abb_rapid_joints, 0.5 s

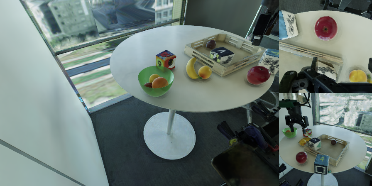R joints 1 -20 -5 -147 -8 122 -14, 392 -47 194, -8 -9 -99, -26 96 -6, 88. Camera 143 538 444, 66 -25 -71, -43 -90 -8
MoveAbsJ [1.3,-20.2,-5.0,-146.6,-8.1,122.0,-14.0], vmax, fine, tool0;
g_MoveTo 87.7;

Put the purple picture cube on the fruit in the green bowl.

MoveAbsJ [4.2,-8.5,-2.0,-137.2,-4.6,124.5,-8.4], vmax, fine, tool0;
